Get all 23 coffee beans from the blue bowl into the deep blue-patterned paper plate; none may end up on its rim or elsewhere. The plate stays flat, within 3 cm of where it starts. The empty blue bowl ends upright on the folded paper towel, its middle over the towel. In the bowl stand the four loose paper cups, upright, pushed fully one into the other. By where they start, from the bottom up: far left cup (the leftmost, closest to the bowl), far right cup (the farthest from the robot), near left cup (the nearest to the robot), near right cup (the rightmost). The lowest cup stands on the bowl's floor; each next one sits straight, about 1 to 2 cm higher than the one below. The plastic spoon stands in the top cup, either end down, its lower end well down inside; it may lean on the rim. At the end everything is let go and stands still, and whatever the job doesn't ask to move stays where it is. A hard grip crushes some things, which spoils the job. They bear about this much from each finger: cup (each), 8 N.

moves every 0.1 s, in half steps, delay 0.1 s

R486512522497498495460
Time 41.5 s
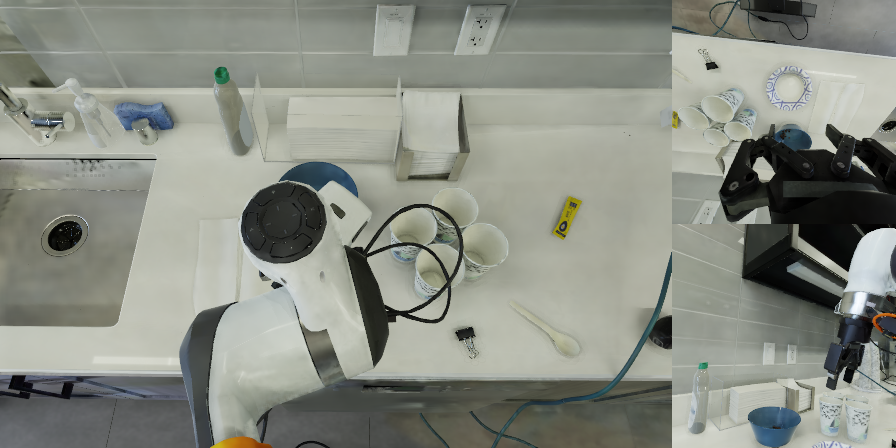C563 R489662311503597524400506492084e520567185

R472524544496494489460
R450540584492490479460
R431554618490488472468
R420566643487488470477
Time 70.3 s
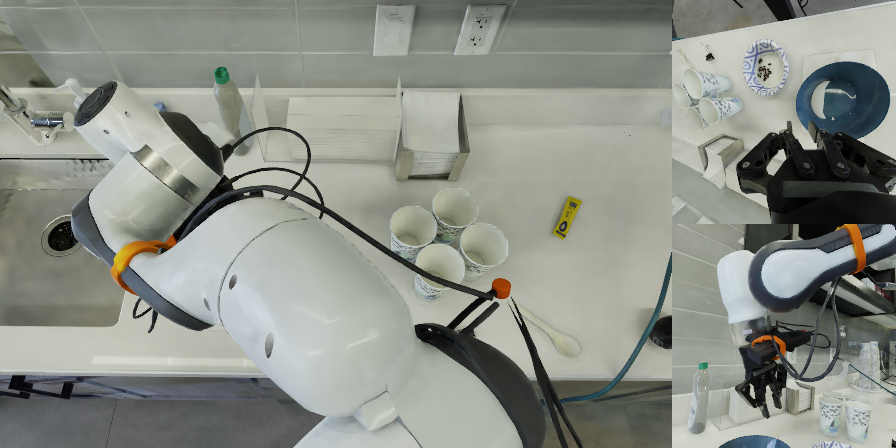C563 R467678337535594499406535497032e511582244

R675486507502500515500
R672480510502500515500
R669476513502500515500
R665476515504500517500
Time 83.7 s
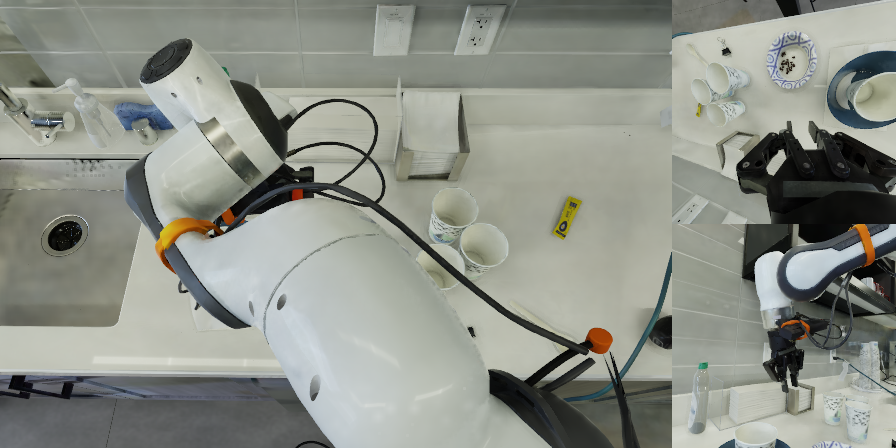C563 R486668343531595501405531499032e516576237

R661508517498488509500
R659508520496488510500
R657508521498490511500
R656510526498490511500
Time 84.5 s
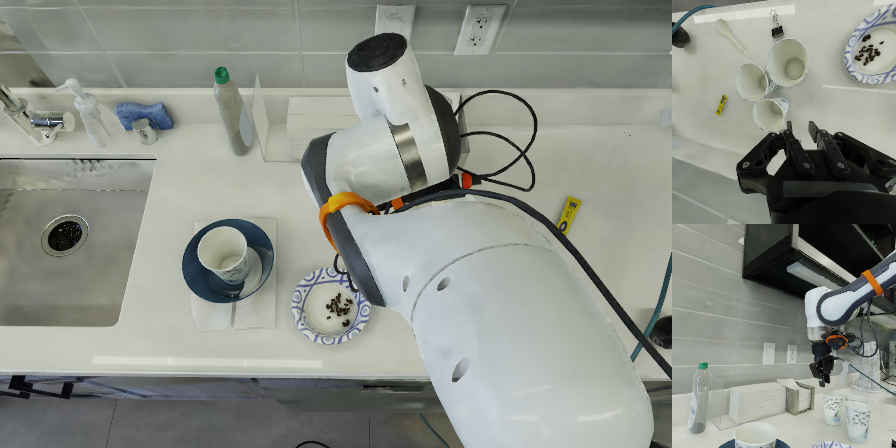C563 R538672349527596502404527494032e527574233

R531554516499492507500
R502540515498492506500
R491518516499492504500
R491504516499492504500
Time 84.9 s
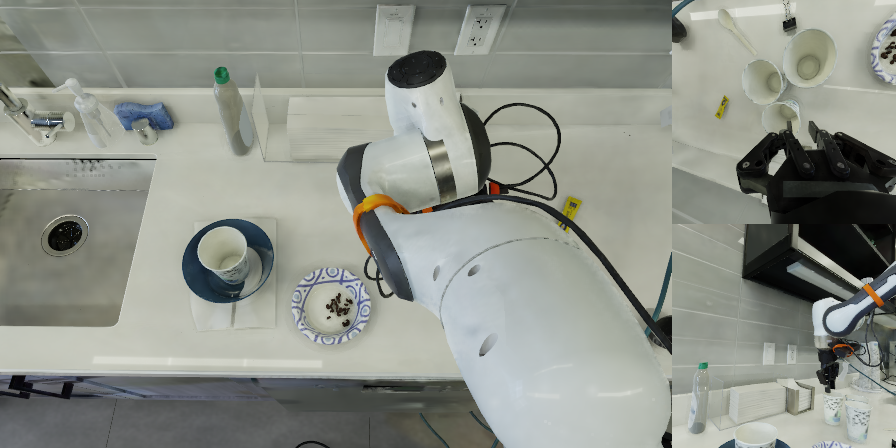C563 R543679349526597501404526493032e529575235

R492500515499494504500
R492500515499494504500
R492500515499496504500
R495500514
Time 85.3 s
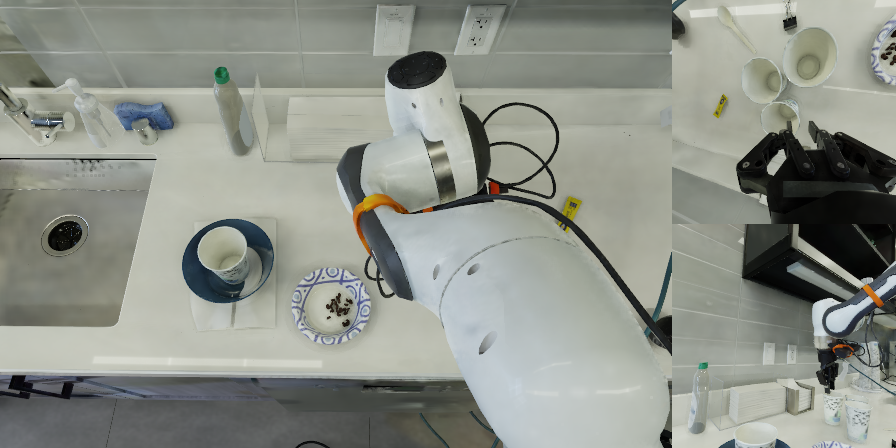C563 R542678350525597502404525491032e529575235

R498502511
R501504508
R502504504
hold
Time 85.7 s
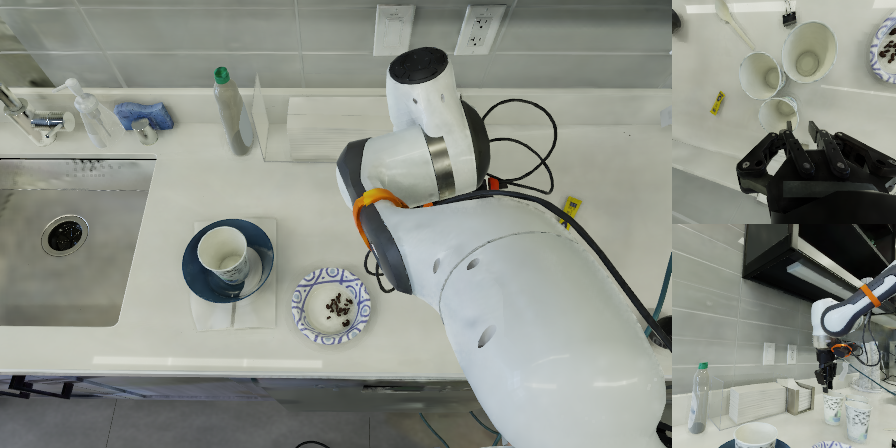C563 R542679352524597502403524490032e529576236

hold
R501498496
R500496494
R500496494
R500496494
R501498493
R501498493
R505516494
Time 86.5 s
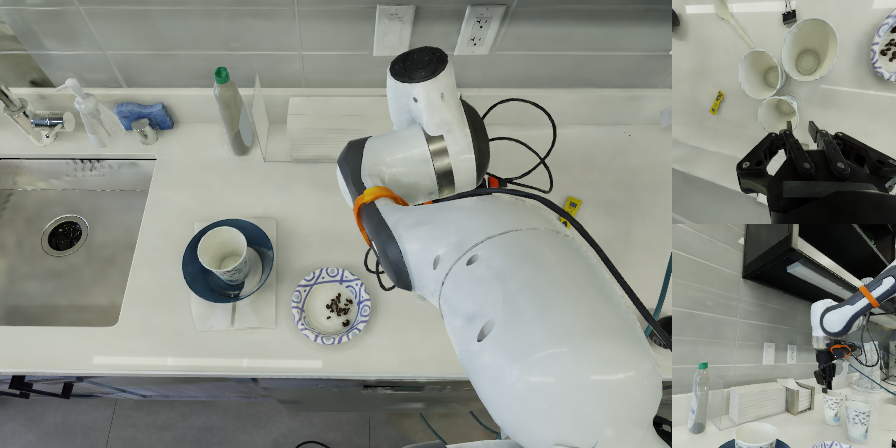C563 R542679352524597502403524490032e529576237

R507532495
R511550496
R513564498
R513564503
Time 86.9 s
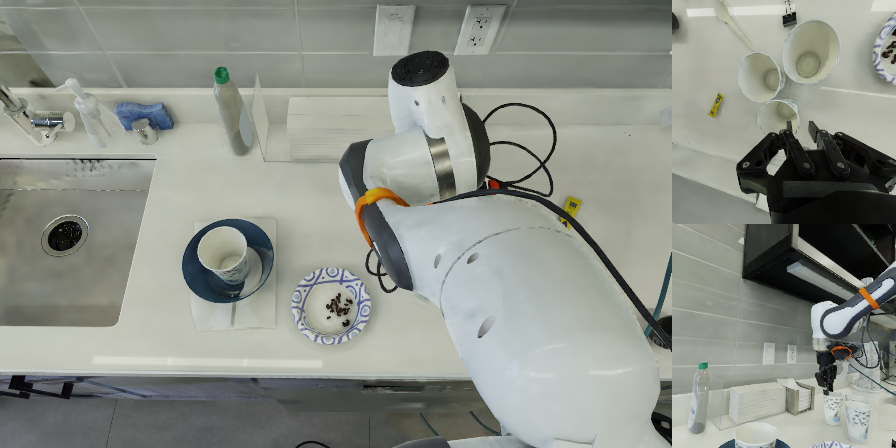C563 R543683351523597499403523490032e529577238

R513560506
R511542509507498498500
R508526509508498497500
R506514508507498495500
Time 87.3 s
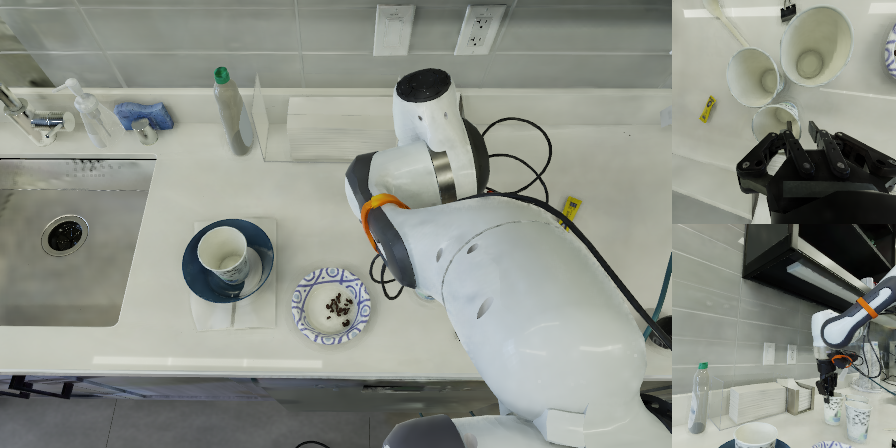C563 R544689351522597499403522490032e530578240

R506508505507498495500
R506508505505498497500
R503508505505500497500
R503508503
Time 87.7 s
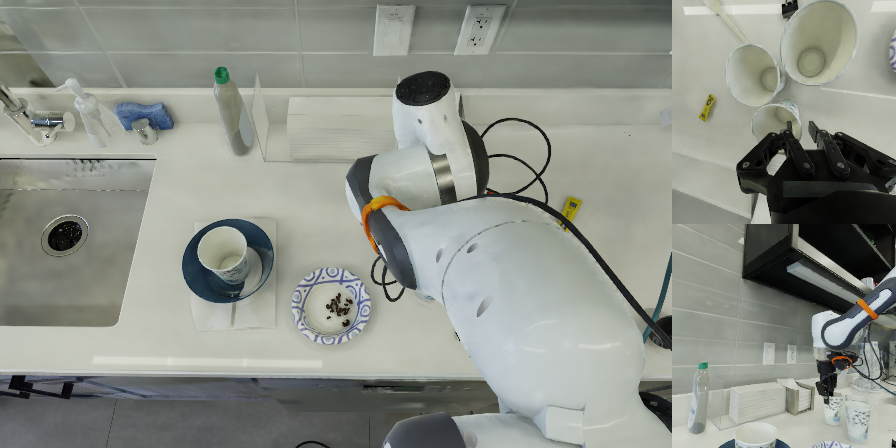C563 R544690351523597500403523489032e530578240

R504506501
hold
hold
hold
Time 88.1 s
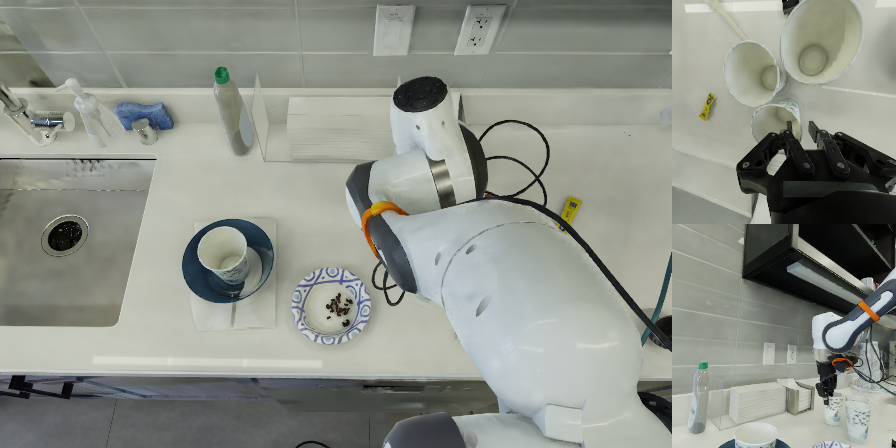C563 R544691351524597502403524490032e530578240

hold
hold
hold
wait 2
R499496502501500493475
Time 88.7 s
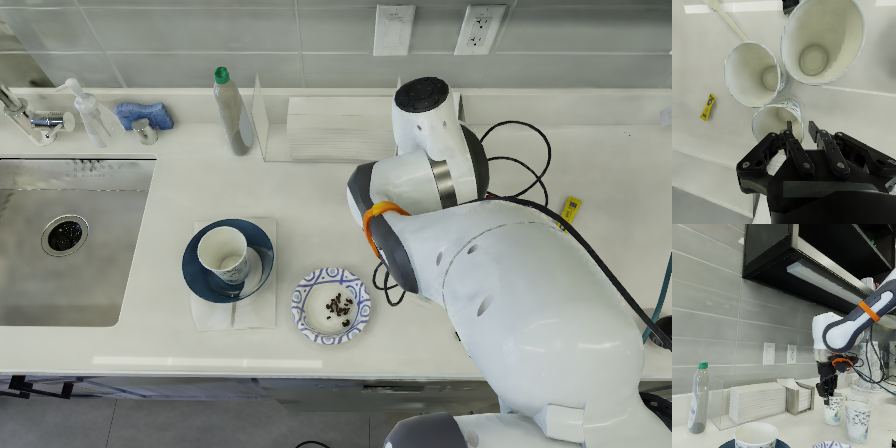C563 R545691351524597502403524491032e530578240

R500496500502500489476
R500496500503500479479
R498498499503500473488
R500498497501500469500
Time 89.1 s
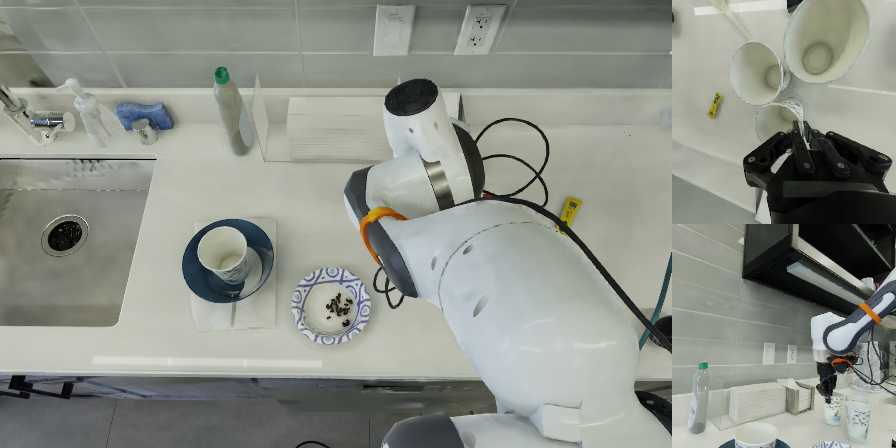C563 R546690352532595504406532491007e529578241

R502496494501500469500
R509494492499502467500
R512490492499502465500
R512488492499502467500
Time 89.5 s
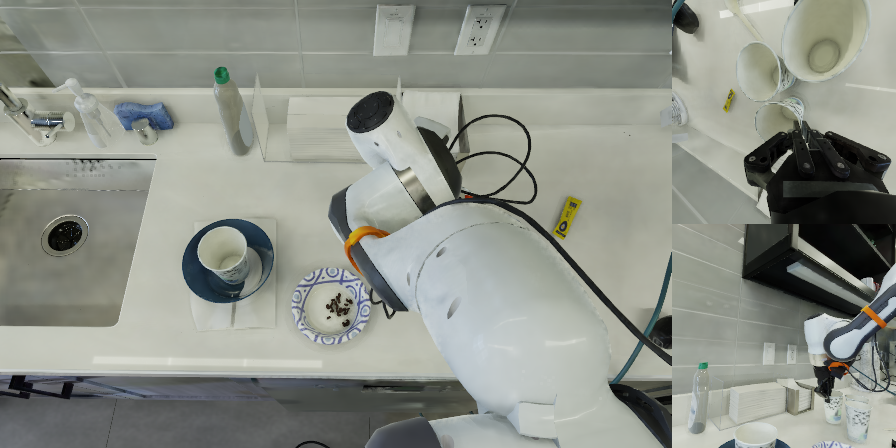C563 R546689352547588507412547491007e527578241

R510484495498502472500
R507476495497504479500
R507466495496504483500
R487444494496504502500
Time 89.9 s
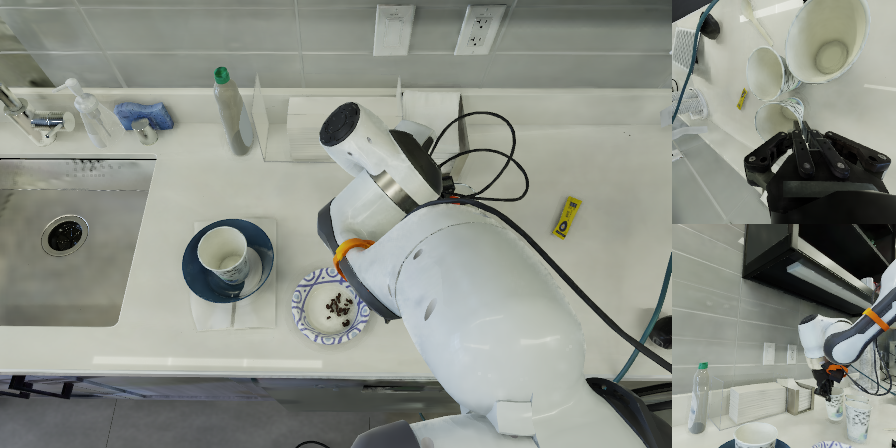C563 R546687352556583507418556491007e525578240

R468422493495504517500
R421408484493502523500
R383400472490500523500
R348406464490498518500
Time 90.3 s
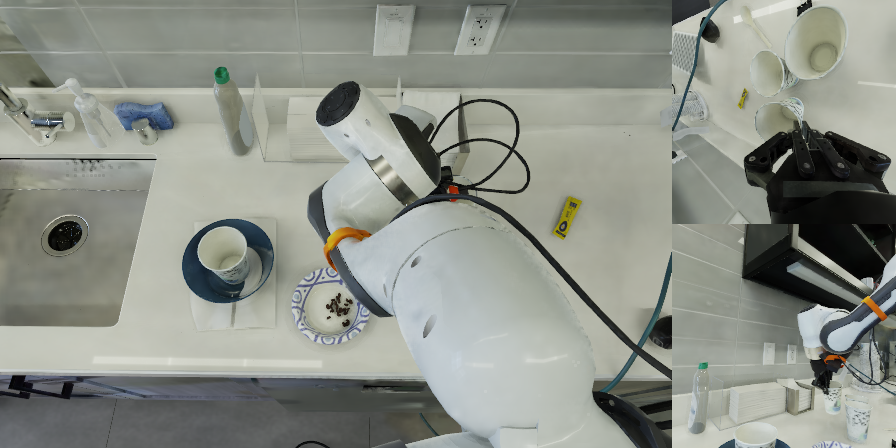C563 R538677352549587507413549494007e523576237

R330416460491496513500
R323428459491496511500
R325434460492500509500
R326442461492502509500
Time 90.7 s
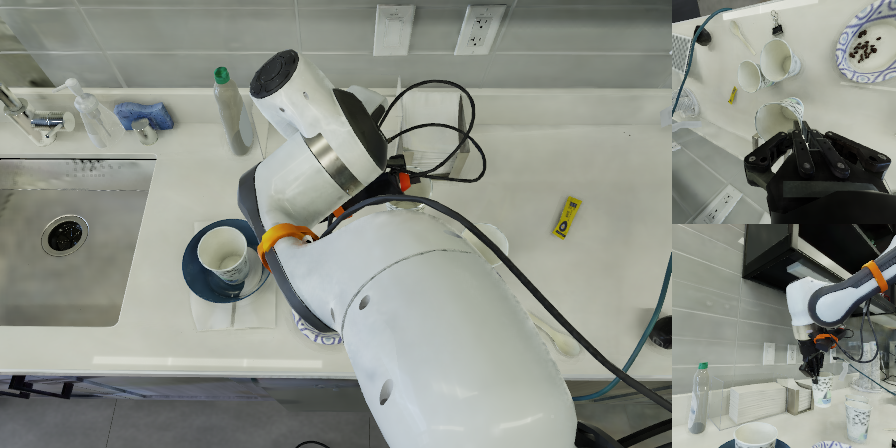C563 R512665348544590508411544491007e519574232

R328446463492504509500
R325452463492504509500
R321460467492504509500
R318472470491504511500
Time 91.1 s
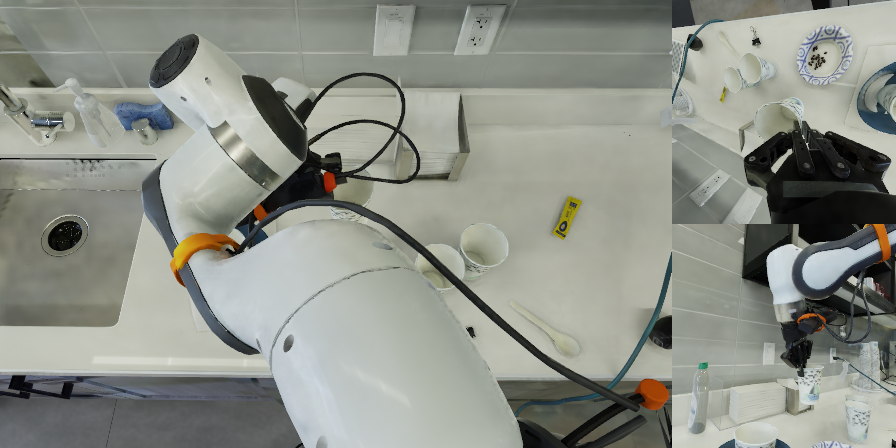C563 R486656342541591509409542491007e514574232

R314480472491504511500
R313488474489504509500
R313490474489504509500
R331494477489504509500
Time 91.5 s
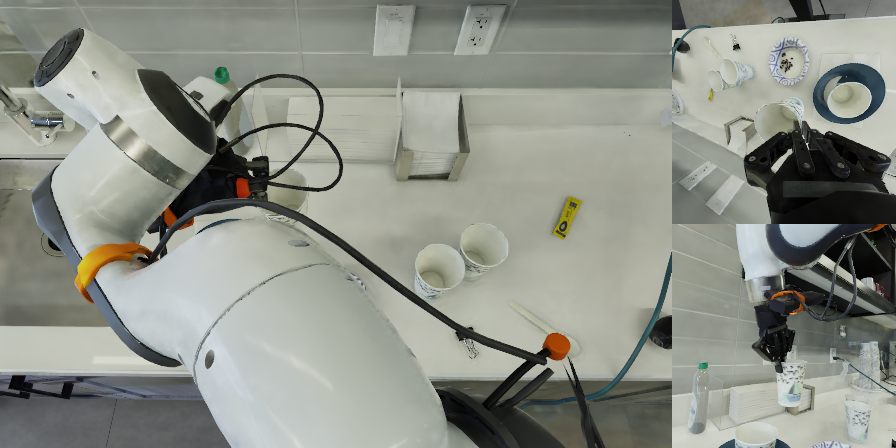C563 R460653337538592509408538491007e507578236

R351496481489504509500
R404500490489504506500
R447502496489504504500
R479502500489504501500
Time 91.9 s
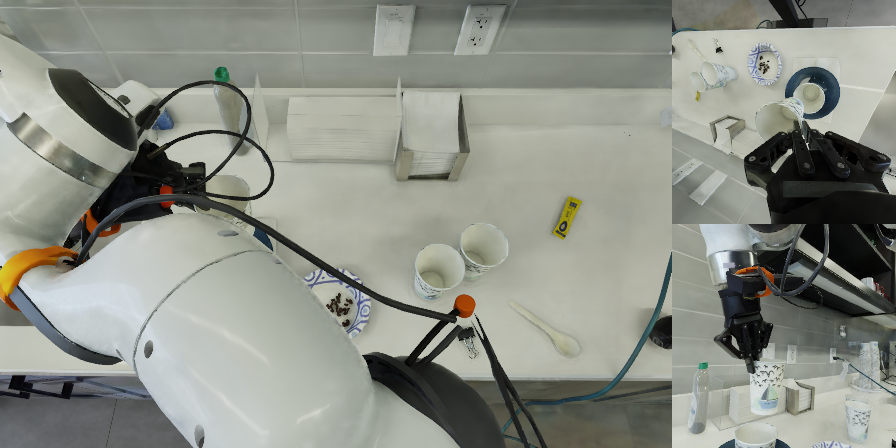C563 R442652335534593509407535491007e500583241

R491502498489502501500
R494500495492502501500
R494502492492500501500
R491502492492500501500
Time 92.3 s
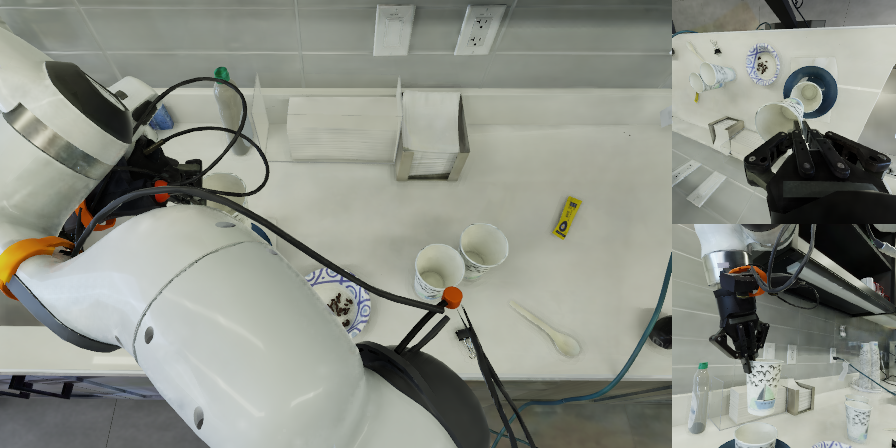C563 R442652336535594507407535492007e499584243

R491502492493500502500
R493502496
hold
hold
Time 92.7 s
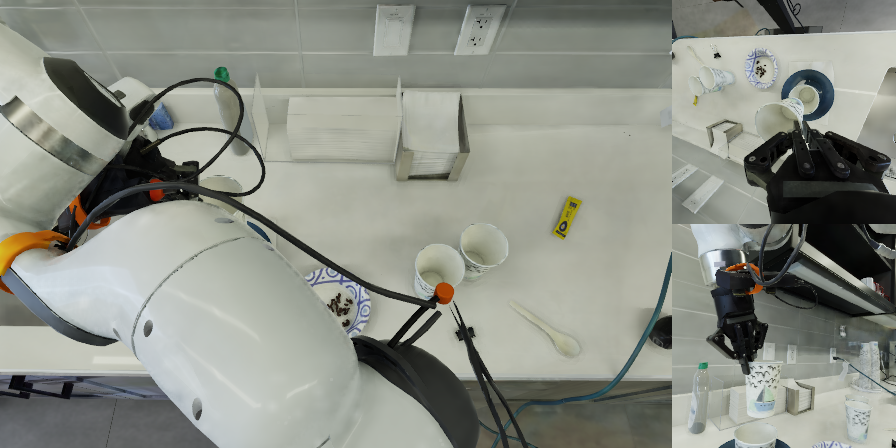C563 R441652335534594504406534492007e498586244

R504498501
R506498500
R506498500
R504498498
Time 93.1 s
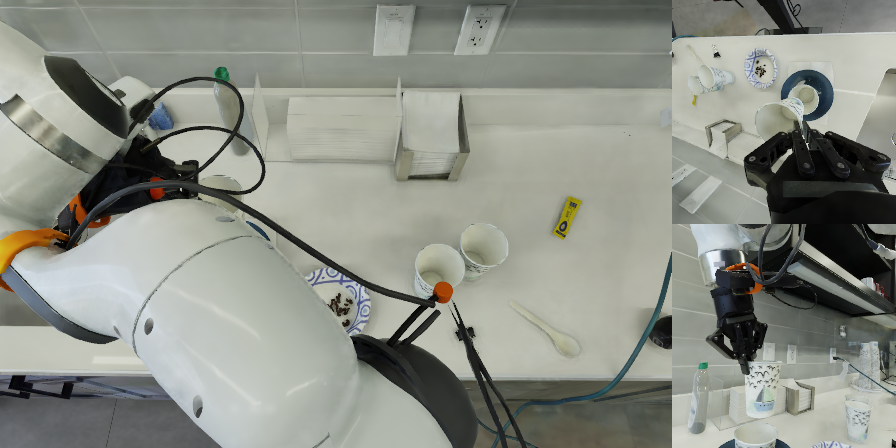C563 R441652335534594503406534491007e498586244

hold
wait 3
R486504482503500500500
R470510468
R465532464506500500500
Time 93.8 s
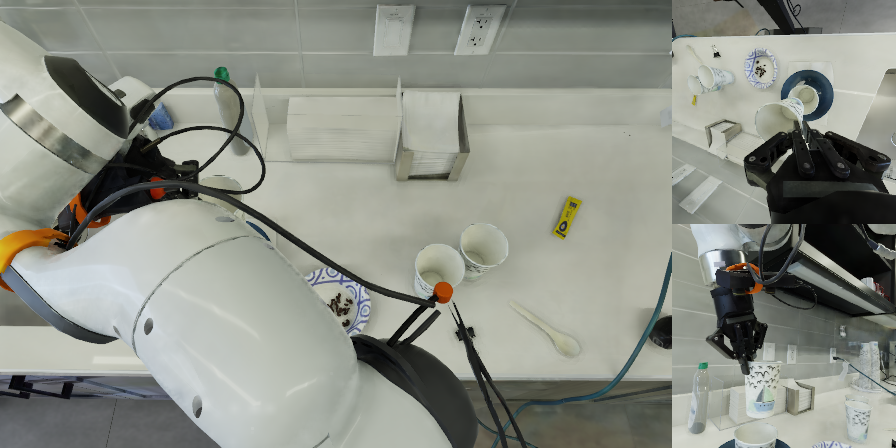C563 R440653334534594503406534490007e498586244

R469552465506502500500
R482572478506504500500
R494582492507504501500
R500586500507504501500
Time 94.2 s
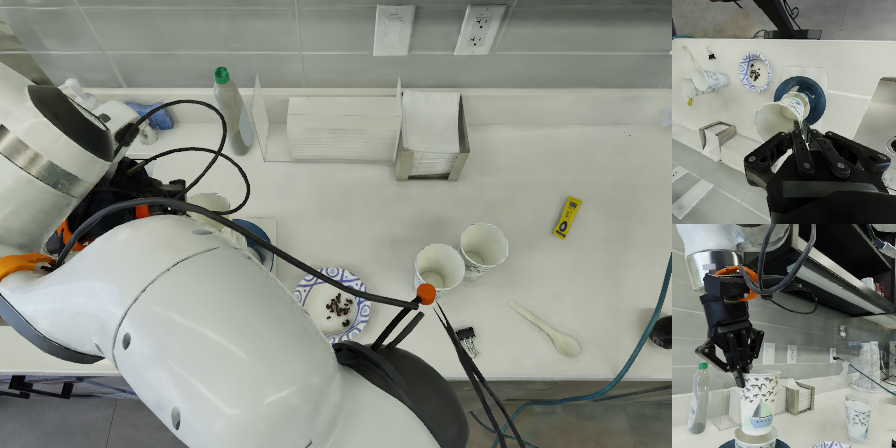C563 R435660329535594503407535489007e497586243

R503586503506504502500
R502576504506504502500
R500566506506504502500
R498556506506504502500
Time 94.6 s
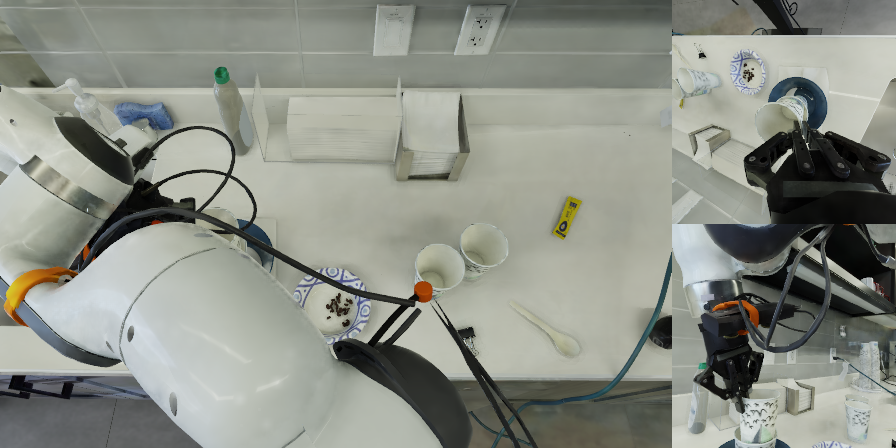C563 R436671329535594503407535489007e497586243

R496552507507504501500
R495538509507504501500
R495528509509504502500
R495518512509504502500
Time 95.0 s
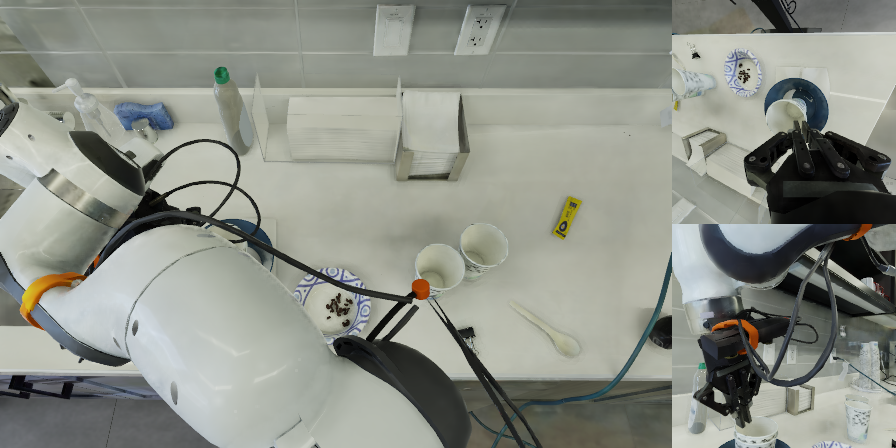C563 R436675328534594503407535489007e497586244

R495514512509502502500
R496512510507502501500
R496510510507502501500
R499510507506502500500
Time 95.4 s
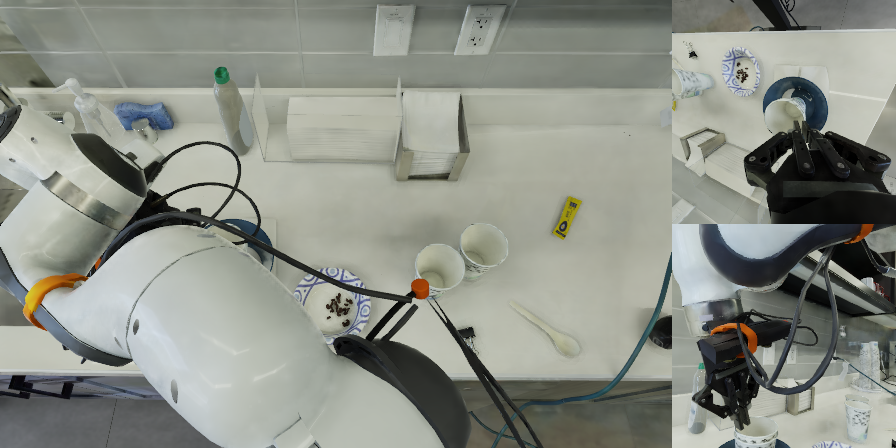C563 R436676329534594504407534490007e497586244

R497506503
R497504500
hold
hold
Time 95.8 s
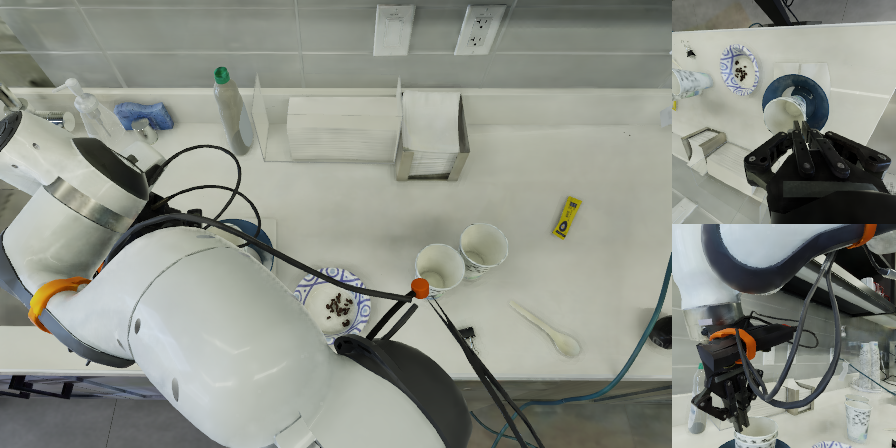C563 R436677330534594506407535491007e497586244

hold
hold
hold
R499500502500500500524
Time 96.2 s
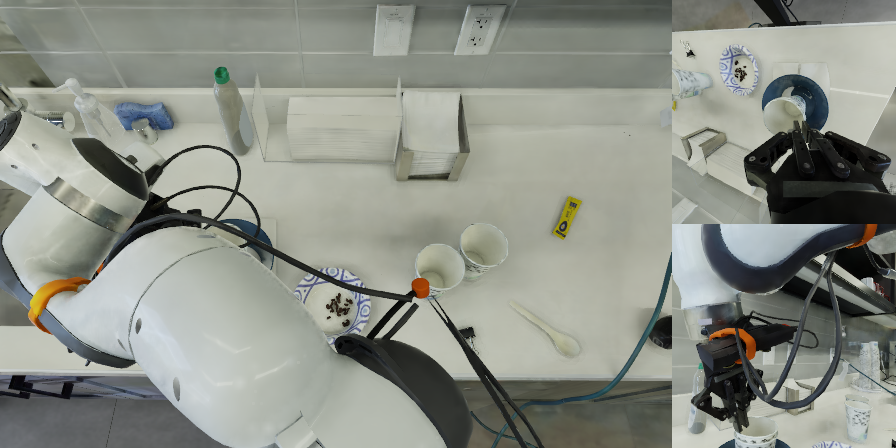C563 R436677330534594506407535491007e497586244

R499500502500500500524
R499498502500500500521
R499498502500500500512
R490468499
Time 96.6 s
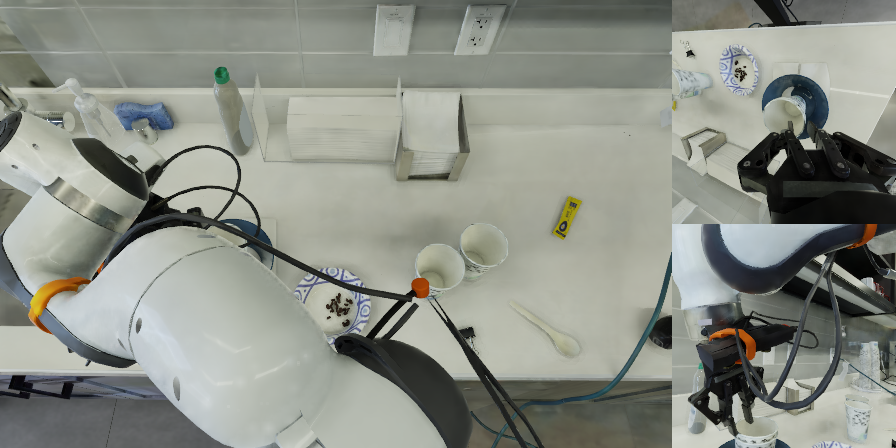C563 R436677330534594506407535491032e497586244

R481438497
R531434492499500502500
R587438483
R644460475495500503500
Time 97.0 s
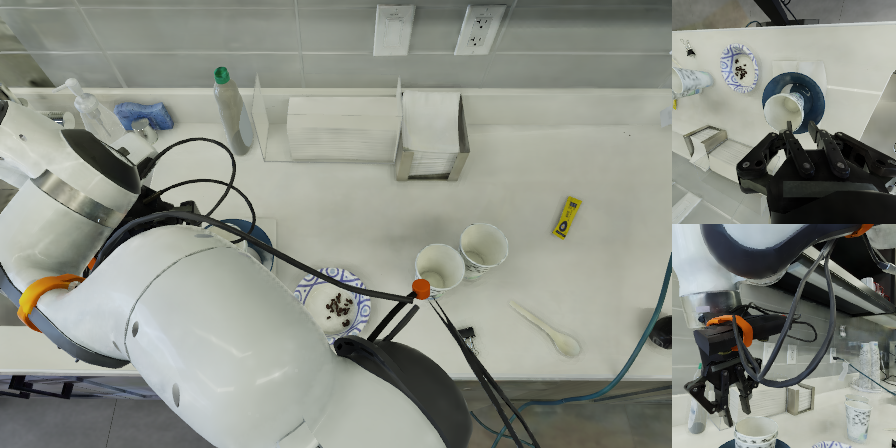C563 R436671331533594508406534493032e500584242

R682480466493498505500
R699492459493498508500
R704500453495496506500
R701502448496496507500
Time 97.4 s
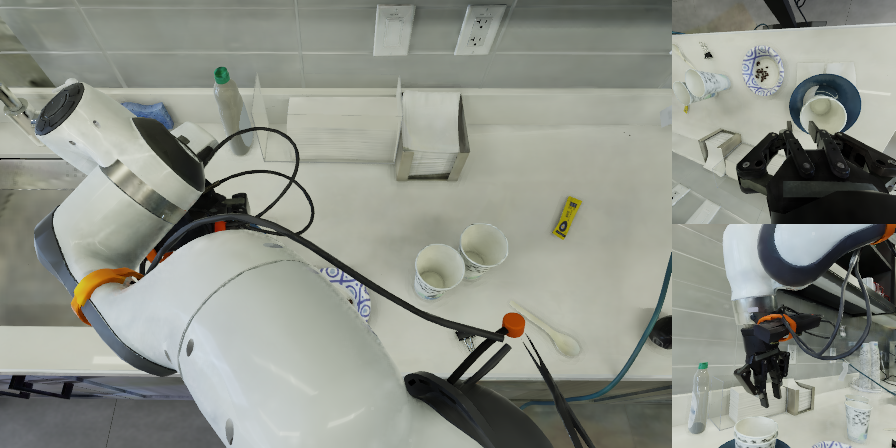C563 R462669331532595505405532493032e509576233

R695502448496496507500
R691500447498496509500
R688498450496496510500
R684498452498494511500
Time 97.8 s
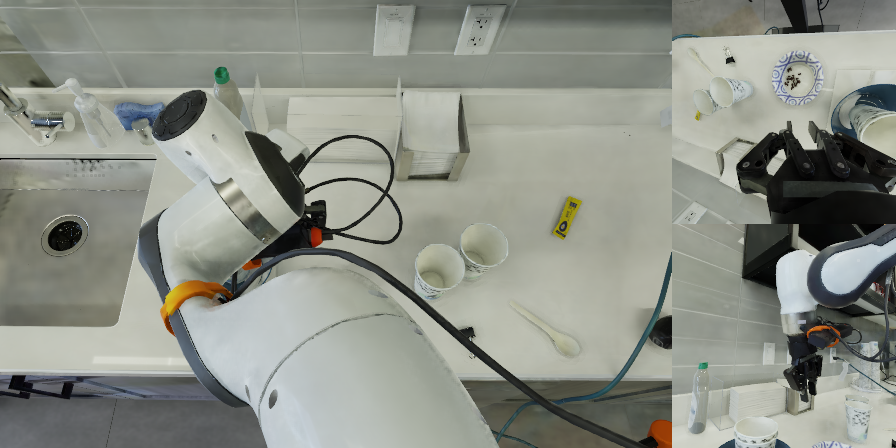C563 R491671328530595503405531493032e517570221

R679500455498494511500
R674504456498494511500
R669508460498496511500
R631530466499496510500
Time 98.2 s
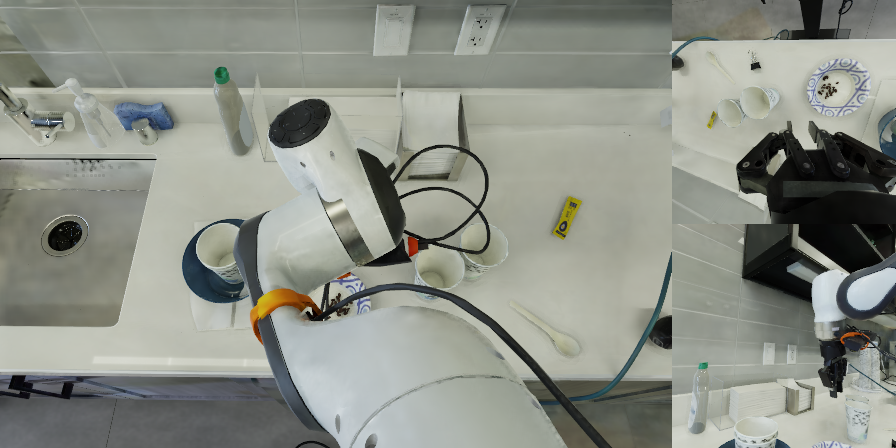C563 R519672324528596502404528492032e521567213

R592552474501496508500
R544544480501494508500
R513528485500494506500
R499508492500494506500
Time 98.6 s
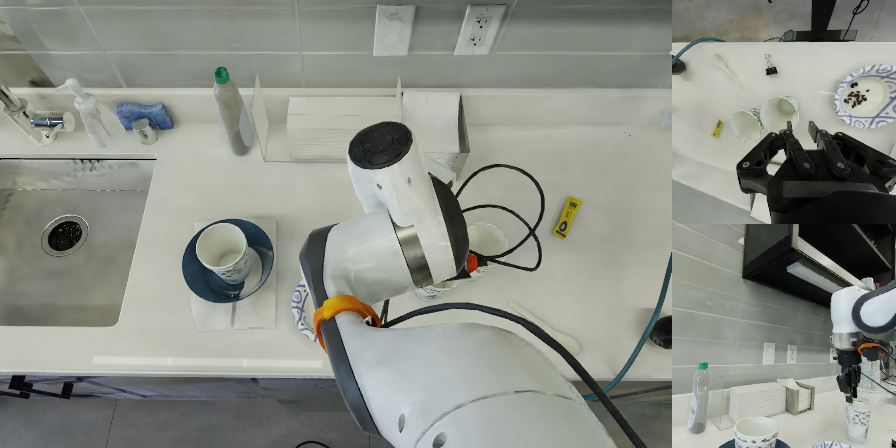C563 R531679321526597501404526493032e524567210

R498498496500494503500
R498494499500496503500
R500494497
R500494497
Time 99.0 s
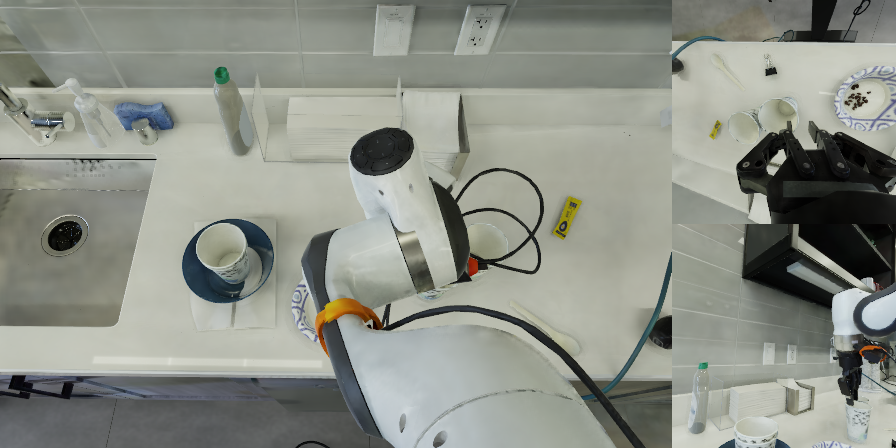C563 R531679321526597502404526491032e524567210

R498494496
R498496496
R498496496
R498498496
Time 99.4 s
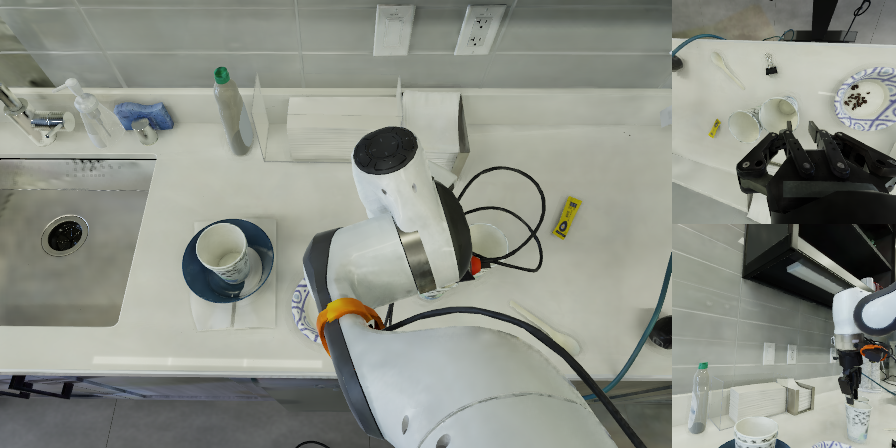C563 R531678321525597502404525491032e524567210

R497500497
hold
hold
hold
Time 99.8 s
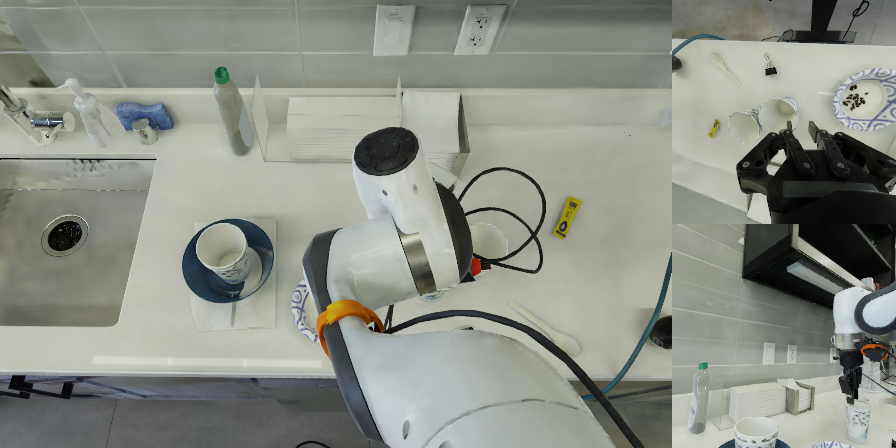C563 R531678321524597502404524490032e524567209

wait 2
R506518500
R510536501
R513552501
R516562503
R517562507
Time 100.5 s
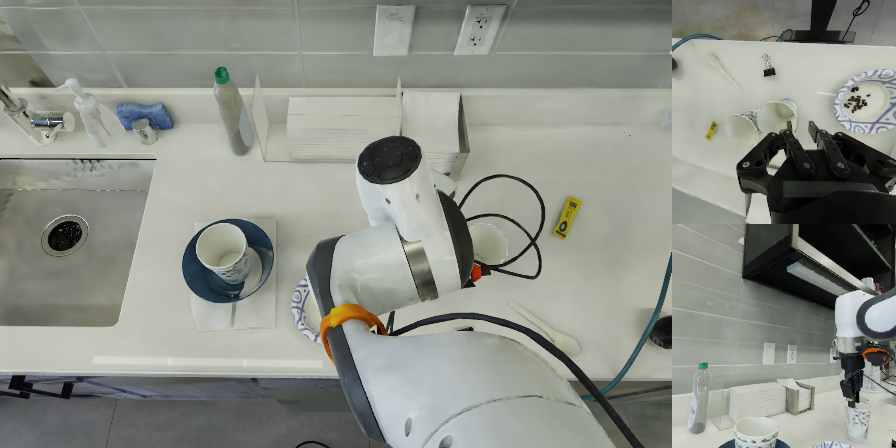C563 R532683320523597502403523491032e524567211

R518556510
R516540512
R515524510
R514512512
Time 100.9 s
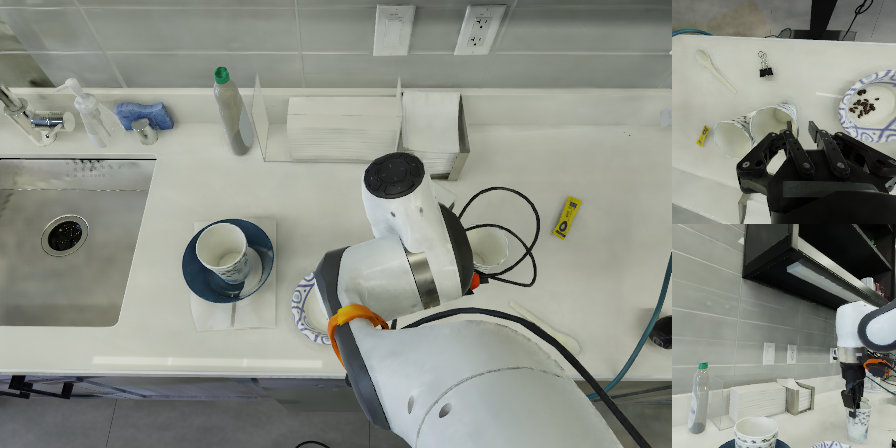C563 R532689320522597501403522490032e524568214

R512506511
R512504511
R512504511
R509506508
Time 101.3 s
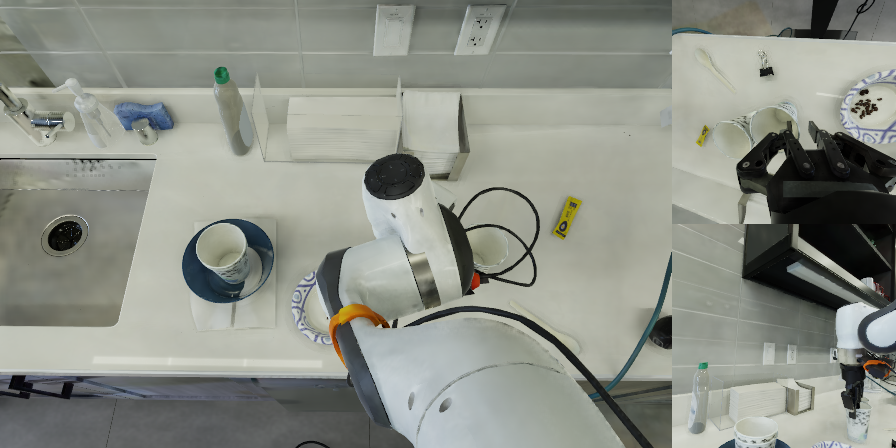C563 R533689320523597502403523490032e525568214

R505506507
R500504506
R498500506
R498498506
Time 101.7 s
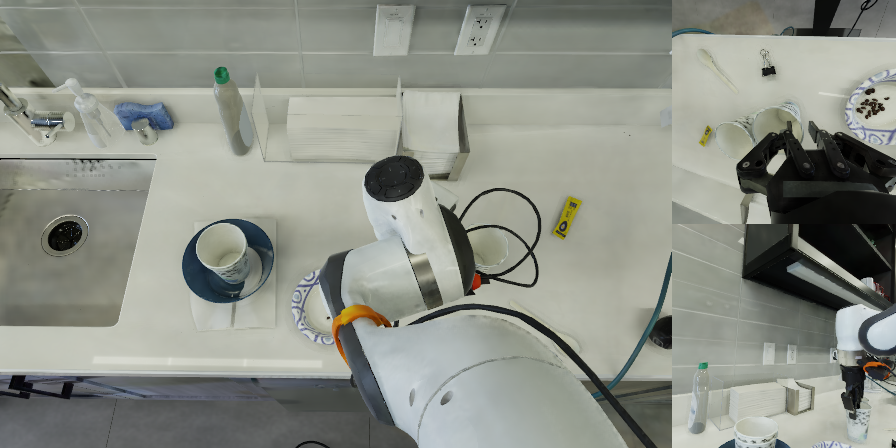C563 R534691320524597502403524491032e525568215

R499496504
hold
hold
hold
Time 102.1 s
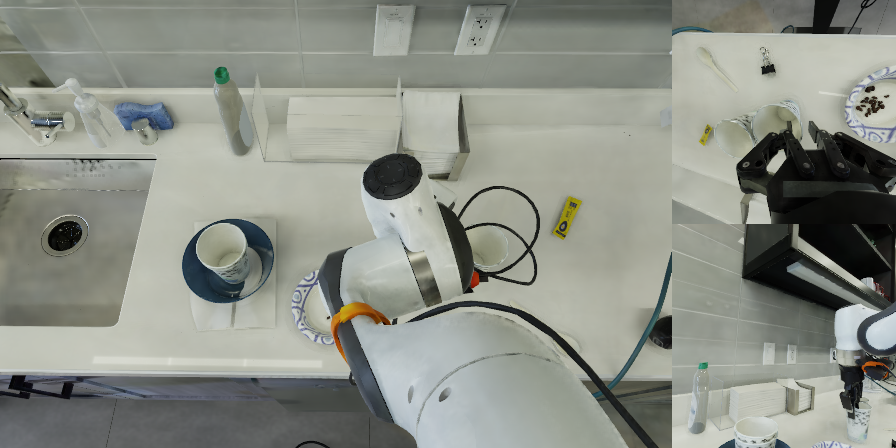C563 R534690321524597503403525491032e525568216

hold
hold
R500500497500498494476
R503498497499498489476
R503498497502500480479
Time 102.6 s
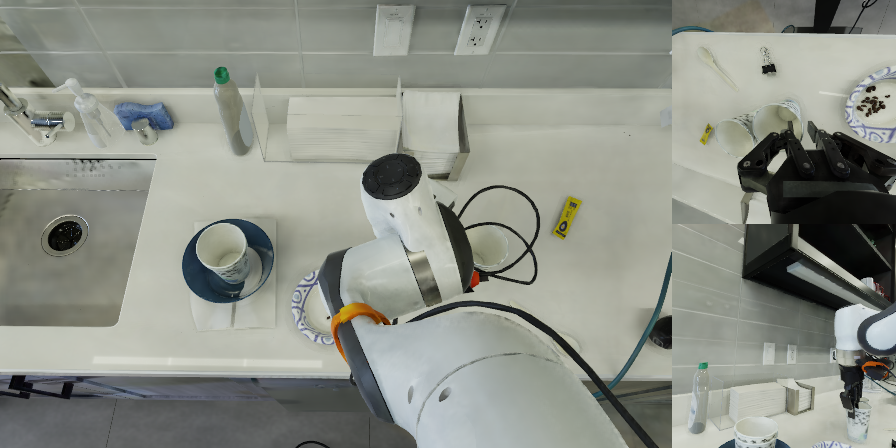C563 R534690322526596503404526490019e524568216

R504498495501502474488
R505498494501502469500
R505496494501502469500
R505492497501502466500
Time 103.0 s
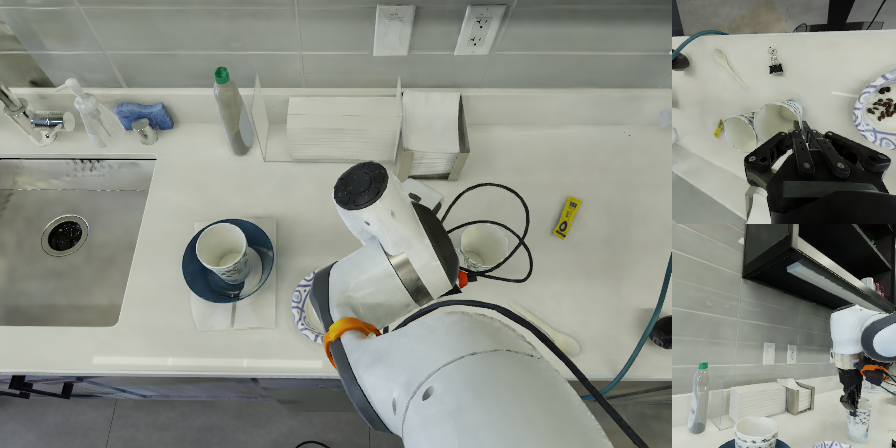C563 R536690321540592505409540491007e523568217

R504488498501502466500
R503484500502502470500
R500482500501502474500
R498472499500502482500
